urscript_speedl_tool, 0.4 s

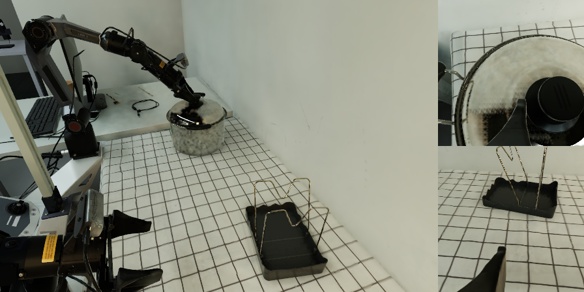R -124 387 271, 87 36 34, 38 -4 -93, 100. L -101 332 848, 68 72 13, 19 0 -98, 66. Camera 534, 0 54 84, 100 0 0

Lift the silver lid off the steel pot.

speedl(in_tool([0.000, 0.000, 0.000, 0.00, 0.00, 0.00]), a=5) # right
rq_move(0) # right
speedl(in_tool([0.005, 0.000, 0.020, 0.00, -0.02, 0.02]), a=5) # left
rq_move(88) # left
